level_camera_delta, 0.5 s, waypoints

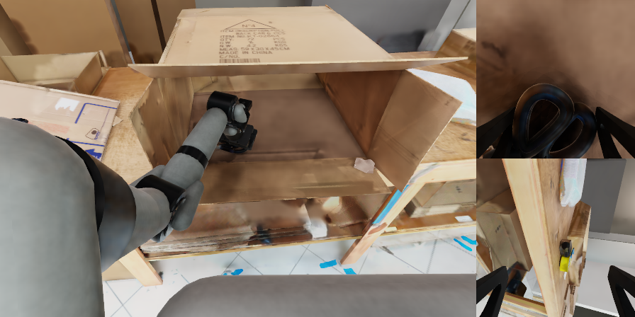R 769 395 211, 11 29 95, 3 -96 29, 89. L 1 517 584, 19 87 46, 93 0 -38, 70. Base. Camera 541, -1 71 70, 100 1 0

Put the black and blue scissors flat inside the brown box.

R500500500501500500501 L504491502502501499520
